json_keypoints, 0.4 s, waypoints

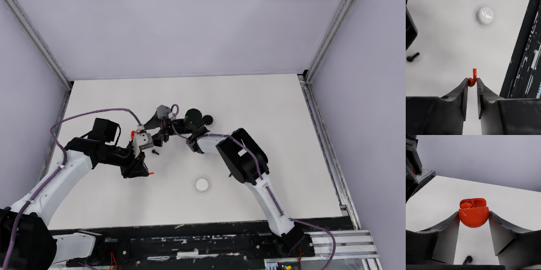R 373 168 150, -18 97 15, 98 16 11, 49. L 240 147 139, 7 -73 -68, -91 -33 25, 14. Camera -83 -31 918, 50 -2 -86, -4 -100 0
{"right": {"points": [394.8, 50.9, 131.9, 339.2, 161.8, 146.4, 407.1, 173.2, 153.8]}, "left": {"points": [231.2, 234.7, 220.7, 224.5, 141.3, 143.7, 255.8, 152.5, 135.1]}}

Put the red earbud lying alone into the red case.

{"right": {"points": [347.6, 85.1, 79.2, 295.4, 193.9, 83.0, 320.7, 202.5, 86.9]}, "left": {"points": [266.6, 318.9, 270.7, 255.4, 238.1, 182.1, 267.5, 250.3, 171.8]}}
